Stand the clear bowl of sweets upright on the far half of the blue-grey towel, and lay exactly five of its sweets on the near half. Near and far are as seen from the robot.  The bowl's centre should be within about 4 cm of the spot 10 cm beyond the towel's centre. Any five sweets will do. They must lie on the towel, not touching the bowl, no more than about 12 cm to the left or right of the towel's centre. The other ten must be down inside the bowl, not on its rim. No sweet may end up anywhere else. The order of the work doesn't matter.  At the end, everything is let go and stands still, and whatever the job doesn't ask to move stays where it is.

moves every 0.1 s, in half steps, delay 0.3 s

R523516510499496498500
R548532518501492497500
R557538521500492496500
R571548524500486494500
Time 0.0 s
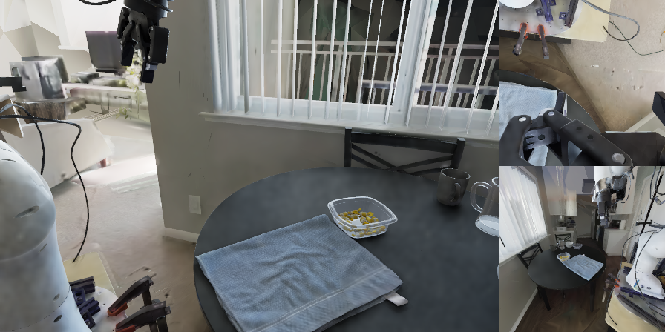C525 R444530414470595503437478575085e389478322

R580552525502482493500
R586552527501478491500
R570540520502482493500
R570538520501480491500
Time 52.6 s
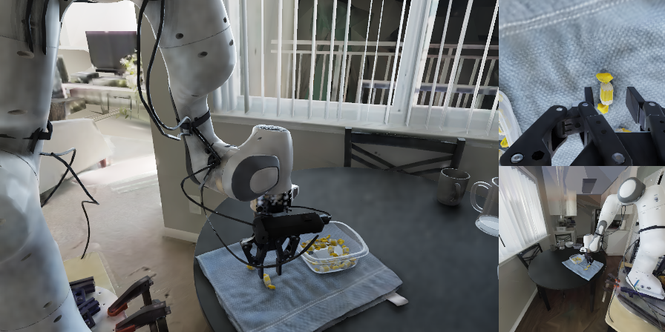C525 R513638403503600492403500475033e454483368

R572476547509516501500
R580498553509518501500
R584512557510518503500
R590522562510518503500
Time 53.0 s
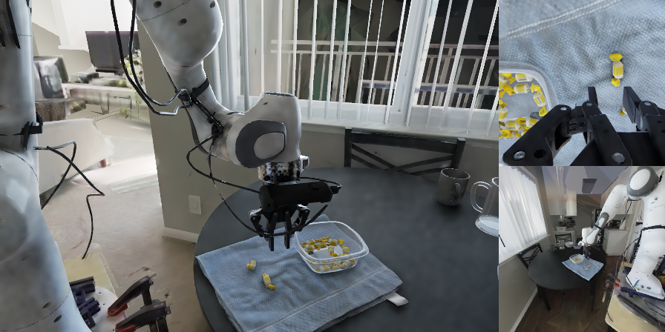C525 R518624407505600494402504481030e446478364

R596528566510520503500
R595530564508518503500
R596530566508518503500
R593528563508518503500
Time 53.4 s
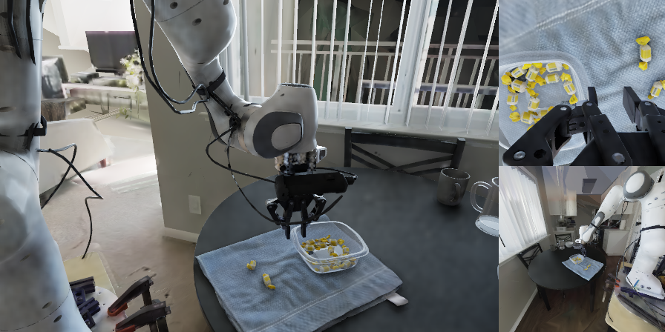C525 R529621414507600497401507490030e450481366

R584528556508516503500
R573528551508514503500
R564528544508512503500
R555528537508512503500
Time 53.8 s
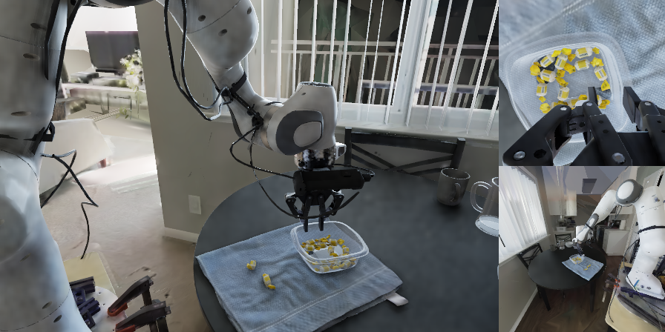C525 R541621421508600499400508499030e457486370

R546526531506510504500
R535526525506508504500
R532524522503506503500
R529524521503504503500
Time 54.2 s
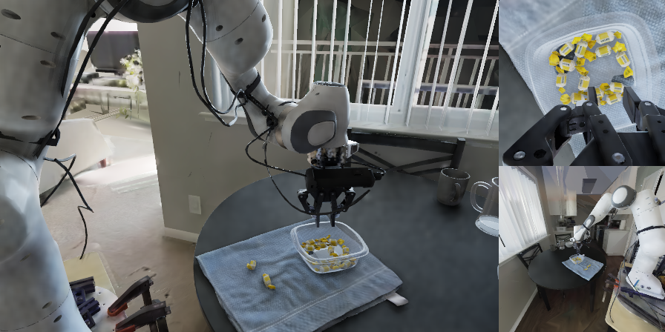C525 R549622426508600501400508504030e462490372

R529522519503504503500
R529524521503504503500
R529524521504504505500
R524524518504504505500
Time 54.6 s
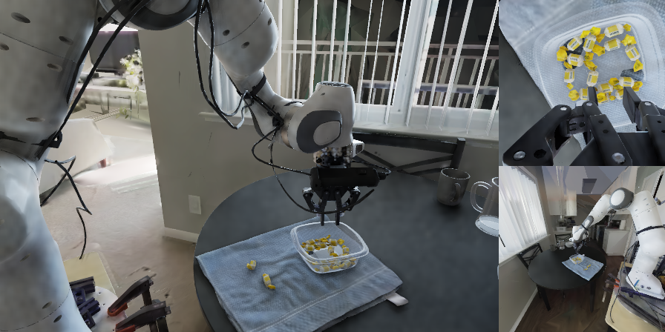C525 R552622428509600501401509506030e464492373

R518524514504502505500
R515524511
R511524511
R510524509
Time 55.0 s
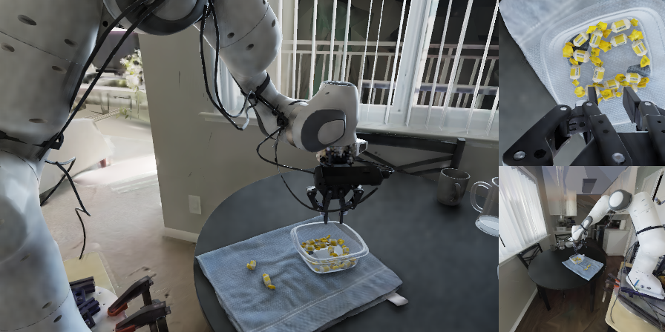C525 R554622429509600502401509507030e465493374

R510524509
R510522509
R508516505
R505508502
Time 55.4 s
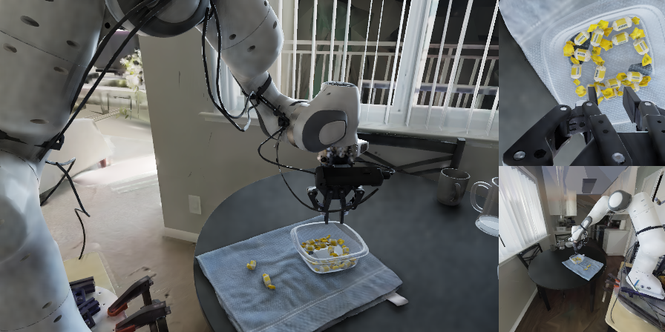C525 R555622430508600502401508508030e466494375

hold
R500496500
R496494501
R496496501
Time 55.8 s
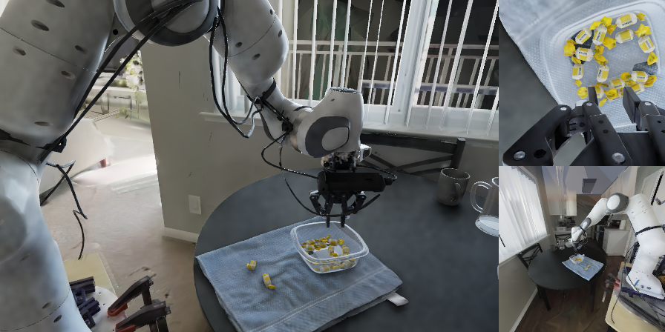C525 R556626431507600503401507508030e468496375

R496496500
R495496498
R497496497
R497496497
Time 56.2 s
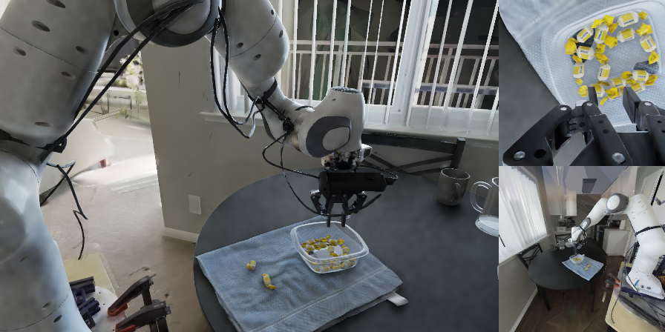C525 R556625431507600503401507508030e468497375

R497496497
R497496497
R497496497
R497496497
R497498497
R497498497
R495500498
R495502498
R497502499
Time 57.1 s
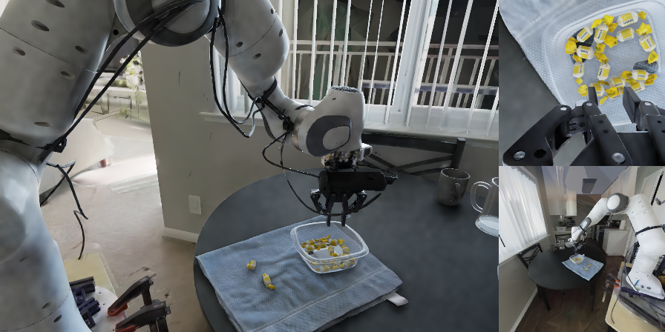C525 R556625431507600503401507508030e468496375

hold
hold
hold
hold
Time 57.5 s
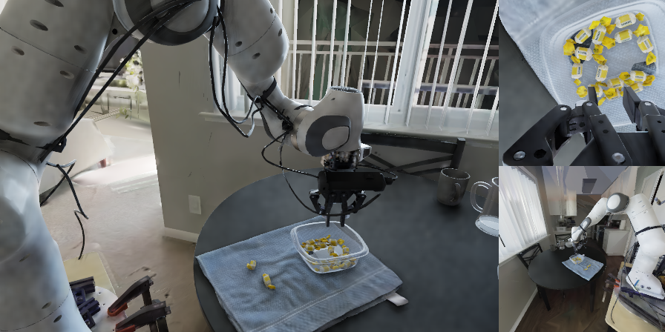C525 R556625431506600503400506508030e468496375

R500530500499502503500
R500558500496502506500
R503570501496502506500
R506580504497502508500
R514576508496502506500
R520568512
R522560513497502503500
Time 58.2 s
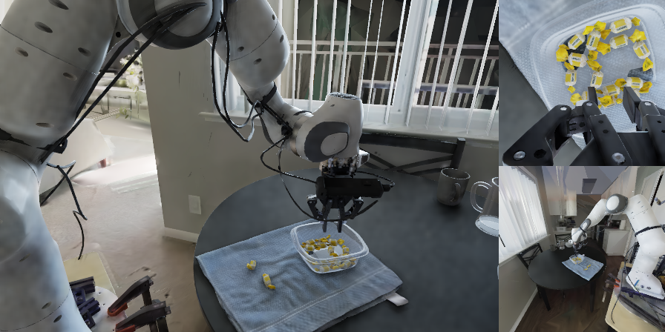C525 R553630429504600502400504507030e469498376

R522552513
R521544511
R521532511
R521524511
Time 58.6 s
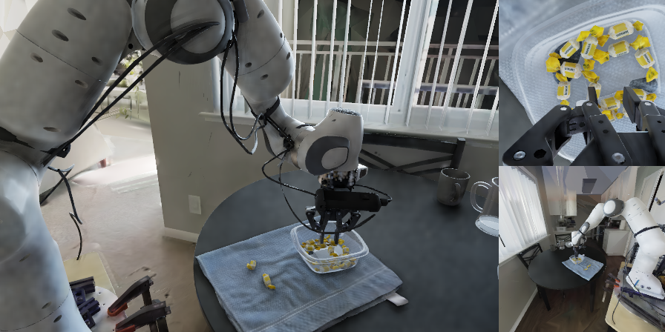C525 R553638429501600500400501508030e473502377

R521518511
R519516510
R518516508
R516516509
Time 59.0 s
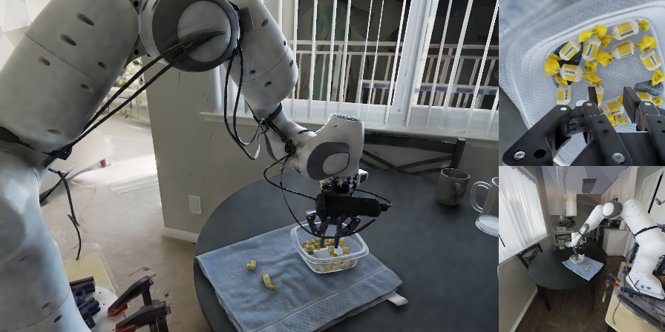C525 R553641429500600500400500508030e474505378

R514516508
R510512505
R507508502
hold
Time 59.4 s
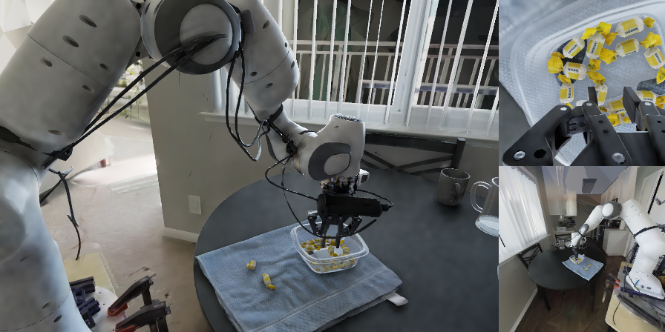C525 R554641430500600500400500508030e475506379

R502504499
R499508498
R499512496
R499514496
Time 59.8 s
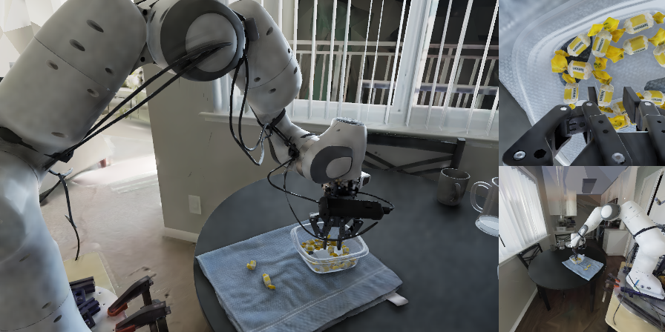C525 R556643431500600500400500508030e476508379

R500516496
R500510496498500501469
R503506497499500498469
R503502497499500498472
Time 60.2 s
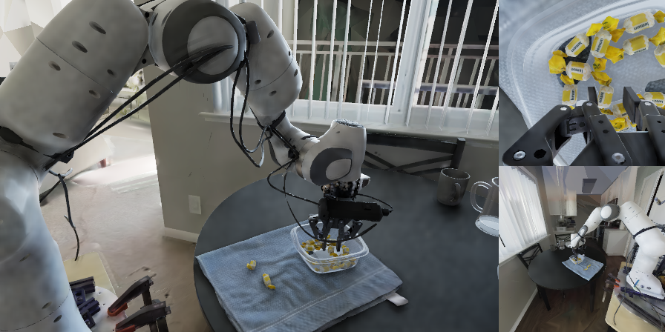C525 R555645431500600500400500508030e476509380

R501500497499500498482
R501498497499500498486
R500498496499500498486
R500498496499500498486
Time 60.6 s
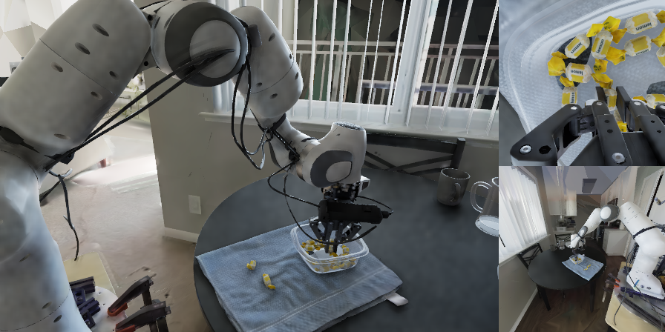C525 R555646431499600500400499509014e477510380

hold
hold
hold
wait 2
R497500497
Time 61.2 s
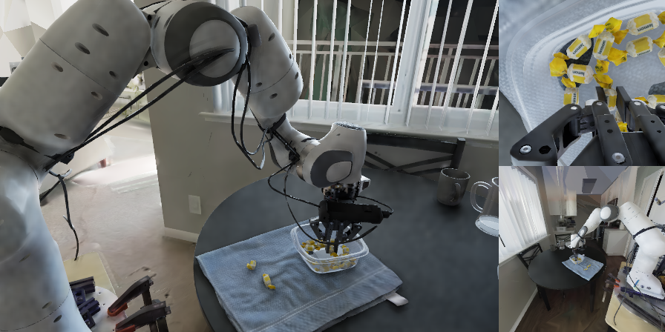C525 R556646431500600499400500509014e477510380

R497500497
R497500497
R497498497
R497498499
R497498499
R497498499
R497498497
R497498499
R497498499
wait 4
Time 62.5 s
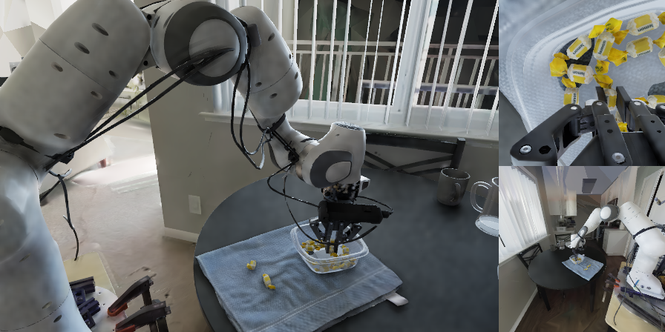C525 R555646430500600499400500509014e476509380

hold
R500476500
R500452500
R500412500500504500490
R495378498499508503490
R472370472499518503490
R447376447500524504490
R429420427500526504490
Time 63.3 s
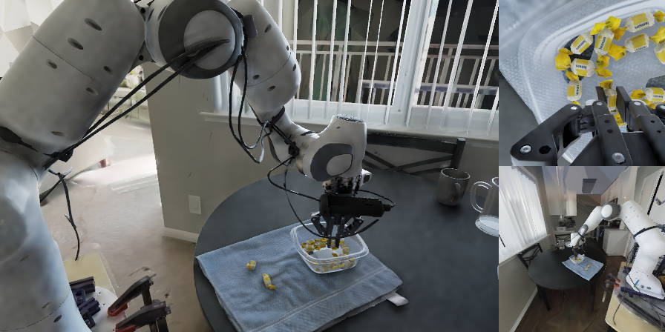C525 R556640431501600500400501510014e474506379

R417458418500524506490
R414486417502524506490
R437498443503518503490
R442500445504518500490
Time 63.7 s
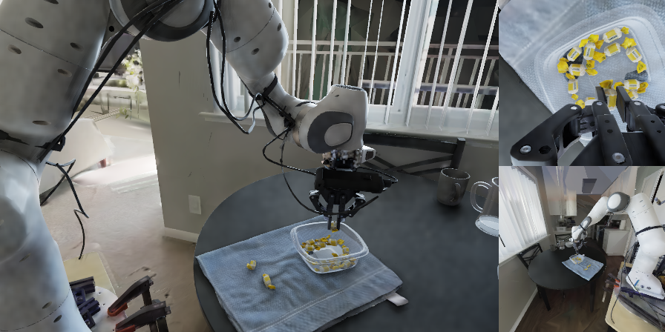C525 R552623424502600498402502520014e466494374

R444498444506518500490
R439496438506520500490
R453494452506516500490
R453492450506516500490
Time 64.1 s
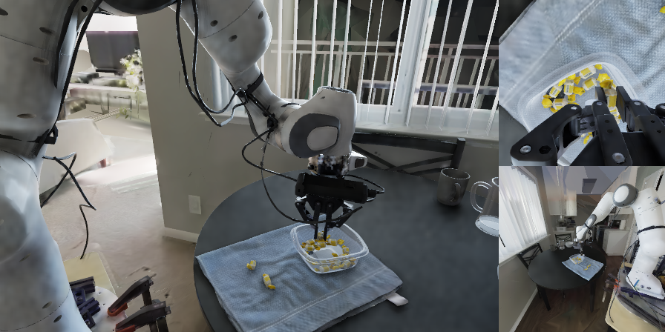C525 R542623414500600497404501529014e460487370

R450492449506518500490
R445494440506520498490
R459492454504516499490
R459504454504518499490
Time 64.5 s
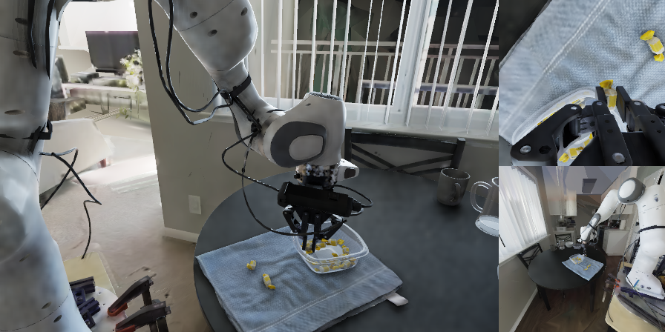C525 R534624405499600497407500537014e455483366

R460516453506518498490
R458528448506520498490
R465548454506522498490
R476556466504520499490
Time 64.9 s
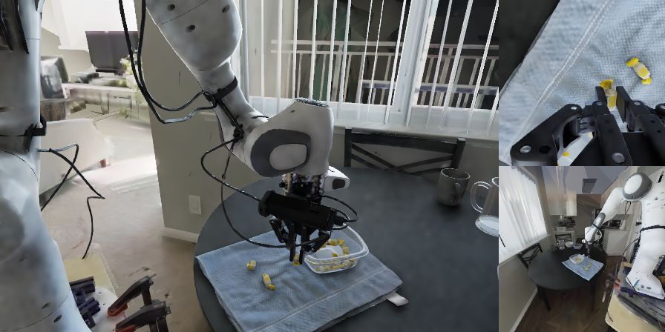C525 R526625396499600497411501545014e450479363

R490558480504518499490
R504544494504512499490
R513544501504510499490
R519542505502506499490
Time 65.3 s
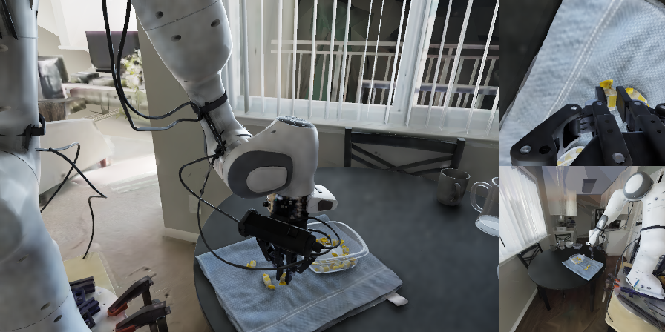C525 R519631389499600498415501552014e449479361

R522542507502506499490
R523540508
R523536510
R526532511
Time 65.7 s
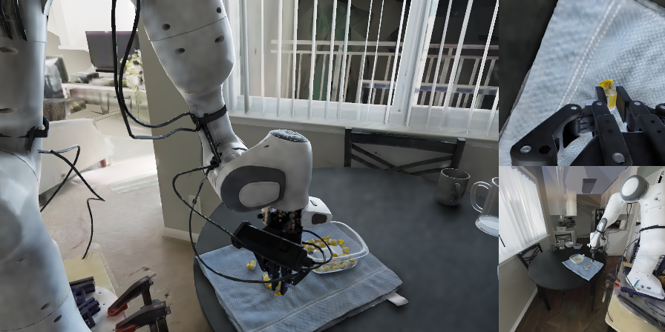C525 R516638387500600498417501556014e453481363

R527530513
R527530515
R527530515
R527526515
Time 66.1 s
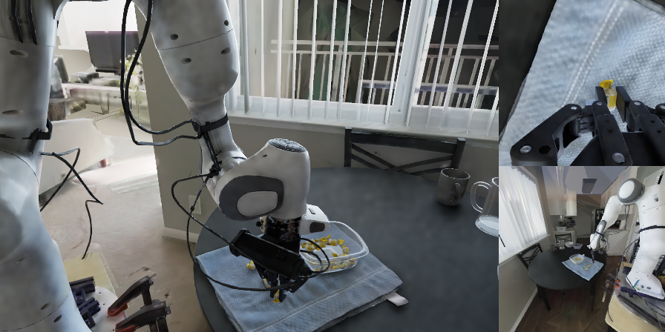C525 R516642386500600498418501557014e456483364

R527522515
R525516516
R525512516
R525512516
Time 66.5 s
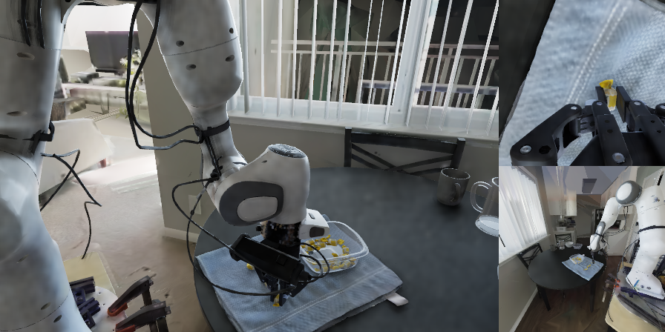C525 R516644386500600497418501557014e458484365

R525510516
R522510513
R514510509
R508506503
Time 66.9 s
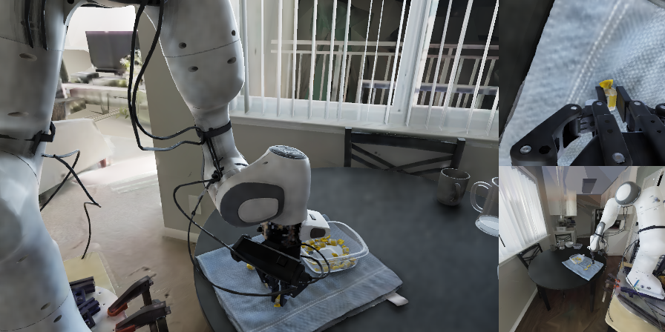C525 R517645386500600498419501558014e459485366

hold
hold
R497496499
R497496499
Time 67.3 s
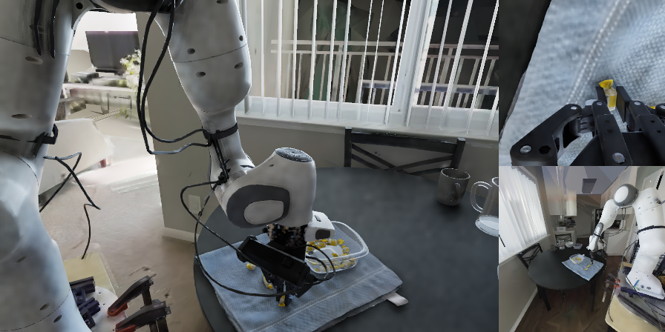C525 R519646388500600499419501558014e461487366

R497496499
R497496499
R497496499
R497496499
R497496499
R497496499
R497496499
R497496499
R497496499
R497496499
R496496500
R496498500
R496498500
hold
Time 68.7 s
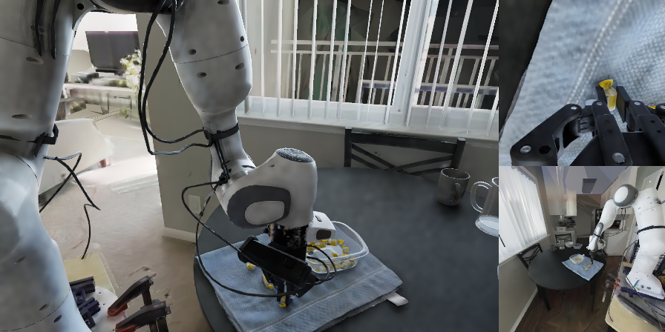C525 R520646388500600499418500558014e461487366

hold
hold
hold
R500502500500500500525
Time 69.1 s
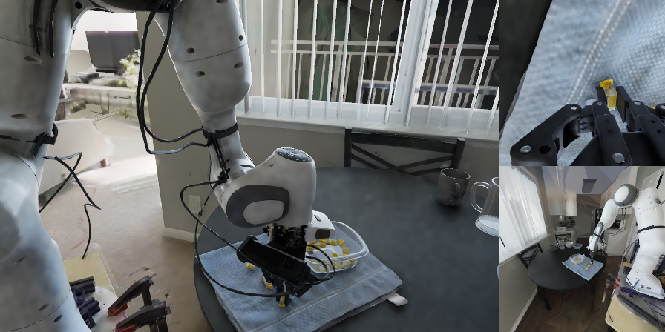C525 R519646388500600499418500558014e461487366

R500502500500500500525
R500502500500500500524
R500502500500500500515
R500502500500500500506
hold
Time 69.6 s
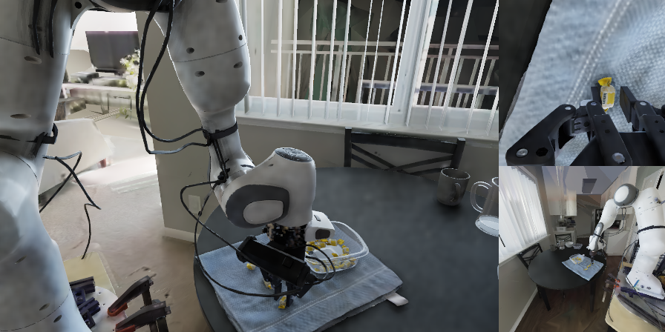C525 R519646388500600499418500558028e461486366

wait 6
R501470502
R503440501
R508400510500512496491
R513368516499522492491
R522382534496530489494
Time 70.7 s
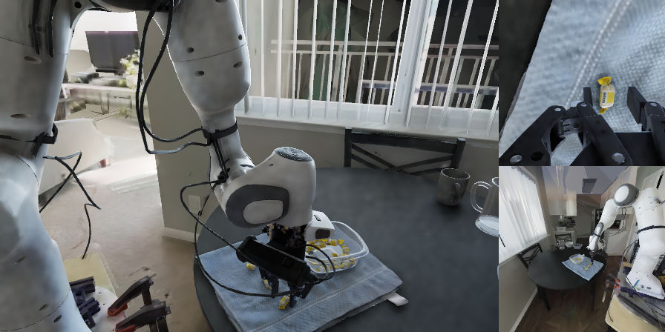C525 R519645388500600499418501558039e459486366

R528408551493534488500
R534438560494534490500
R546470564494534490500
R559490565492534490500
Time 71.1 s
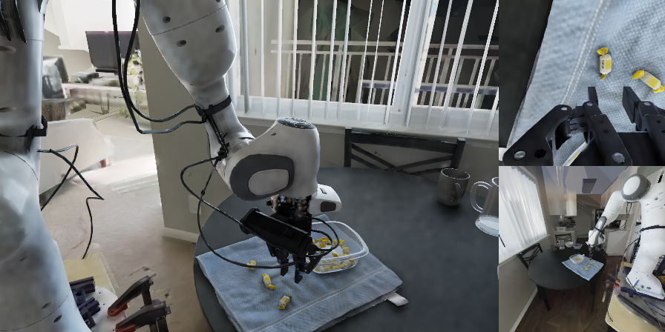C525 R524630392505600500425504566030e451480363

R568502566491536488500
R556512545491526493500
R559516548490526491500
R564516550490526491500
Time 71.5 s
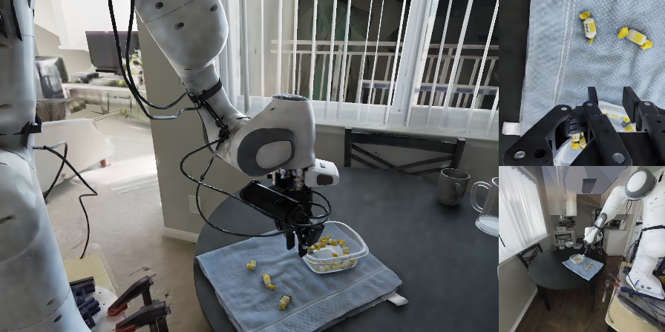C525 R528623403511599499437508577030e447479365

R568514553490528491500
R565514552490526491500
R560514543488522492500
R552514534488520492500
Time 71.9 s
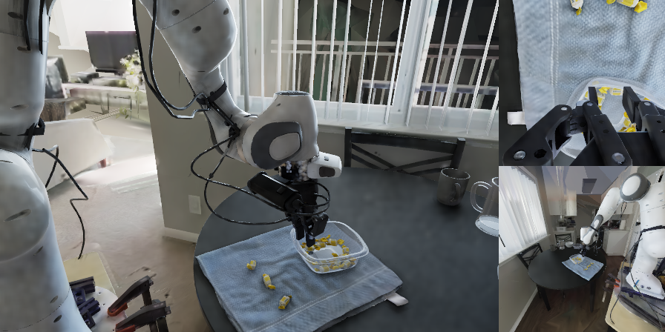C525 R533623411514599497447510584030e449481370

R546512525489516494500
R538510515490512495500
R534508510490510495500
R533508509492508495500
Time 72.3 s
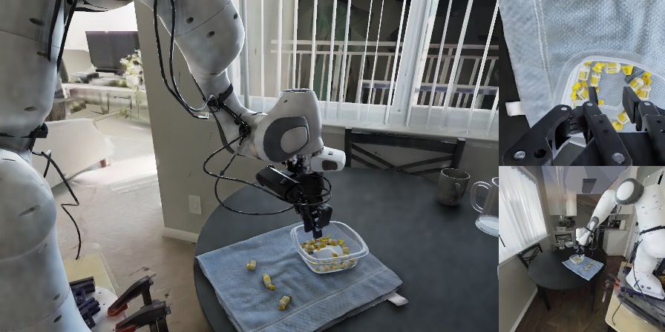C525 R540624420517598494458513590030e452486377

R531508509492506495500
R529508508490506497500
R527508509490506497500
R526508507490506497500
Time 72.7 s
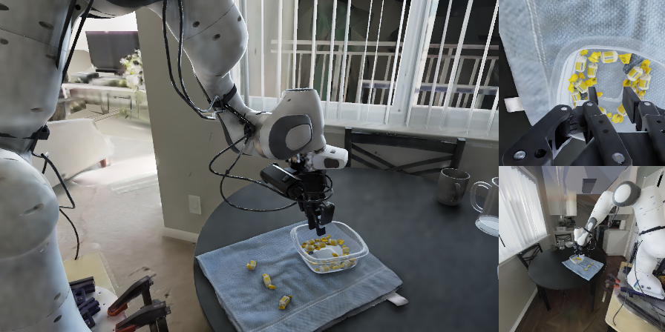C525 R543624423518598493462514591030e453488379

R523508504492504497500
R519508499492504497500
R518508495490504497500
R517506493490504497500
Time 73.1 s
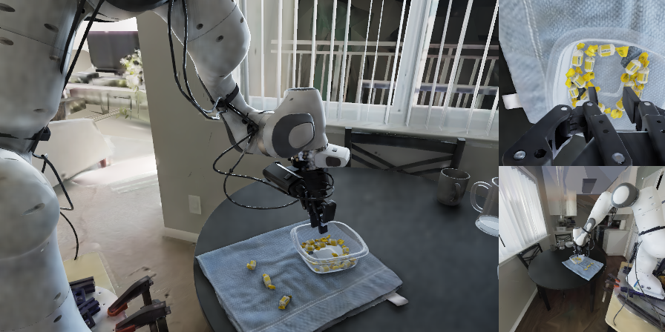C525 R544624425519598492463514592030e454489381

R515506494490502497500
R515506494492502497500
R514506497493502498500
R510506498
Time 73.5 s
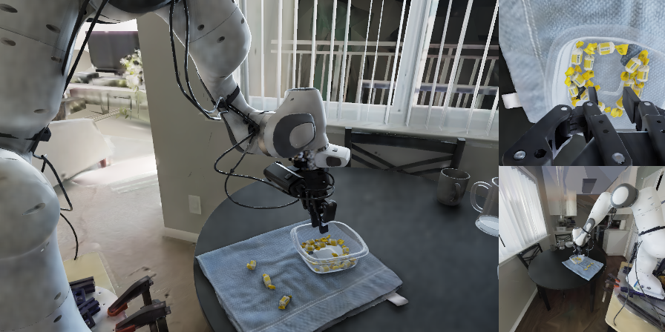C525 R545624425519598492464514592030e454489381

R506502500
hold
hold
hold
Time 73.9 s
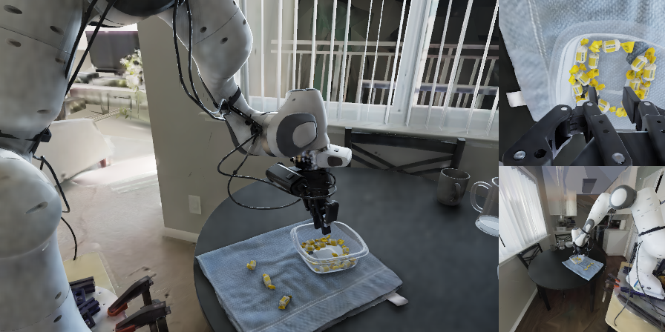C525 R547625425519597488465518592030e455490383

R497498497
R497498497
R497498499
R496498500
R496498500
R496498500
R496498500
R496498500
R496498500
R496498500
R496498500
R496498500
R496498500
R501528491496500501500
R505554485493500503500
R511564485491500504500
R518574485491500504500
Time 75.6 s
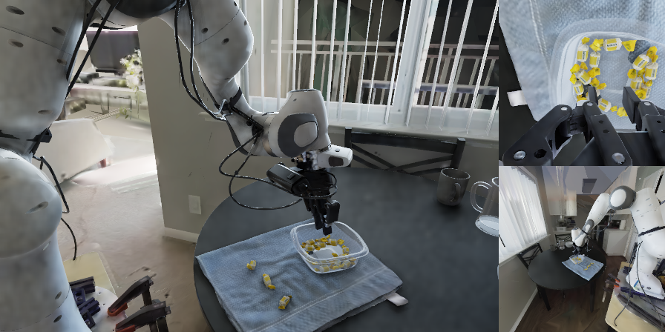C525 R547625425519597488465519592030e455491384

R525572488491500504500
R533566491492500501500
R535558495492500501500
R535548495494500500500
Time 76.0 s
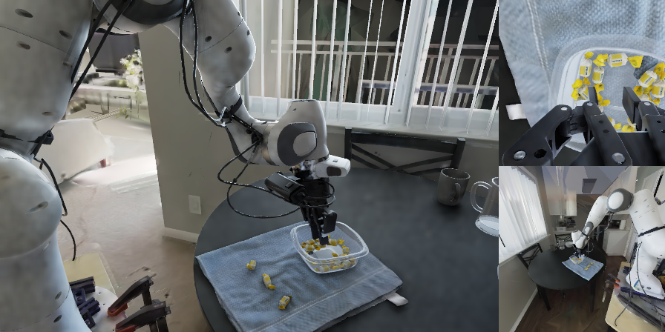C525 R545632422517597484464521591030e457494385

R533540496
R529530497
R527522498
R524516501
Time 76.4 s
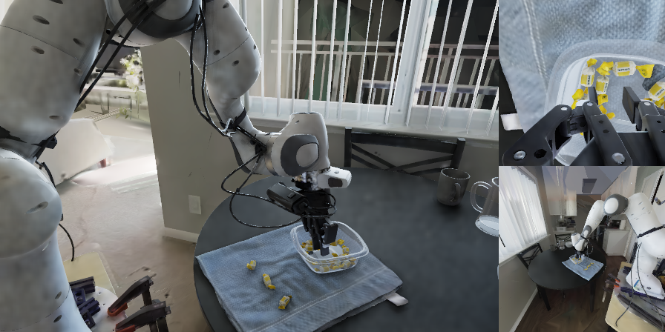C525 R546638421515597481464523590030e460498388

R522514502
R520514501
R513512499
R507508502
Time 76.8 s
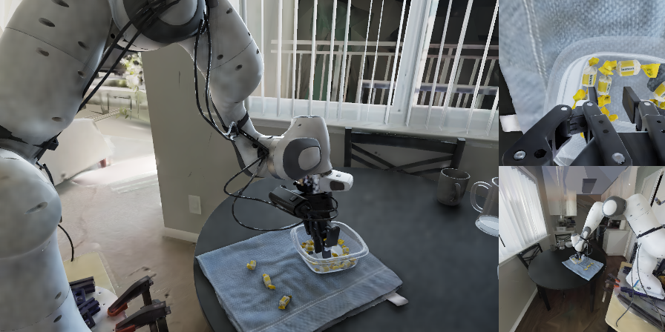C525 R547641420515597480464524590030e461500389

hold
R497498503
R494496502
R496502500
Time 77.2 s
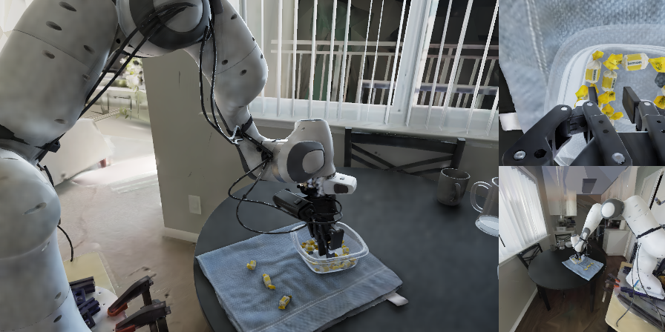C525 R550642420516597480464525590030e463502390

R496508500
R497512497
R499516496
R499518496
R502514499500500500470
R503510501502500499470
